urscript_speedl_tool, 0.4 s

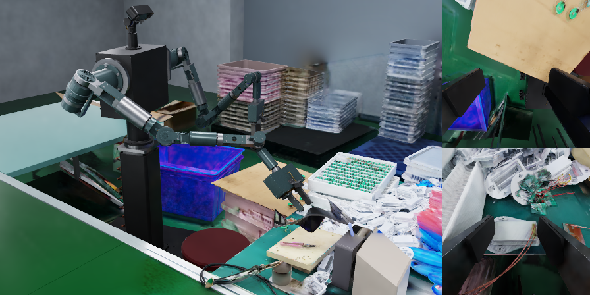R 301 774 1513, 60 63 -49, -63 0 -77, 53. L 176 730 2233, 1 100 -2, -33 -2 -94, 80. Camera 801, 0 34 94, 100 0 0

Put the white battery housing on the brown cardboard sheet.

speedl(in_tool([0.021, -0.002, -0.022, 0.00, 0.00, 0.00]), a=5) # right
rq_move(109) # right
speedl(in_tool([0.000, 0.000, 0.000, 0.00, 0.00, 0.00]), a=5) # left
rq_move(0) # left
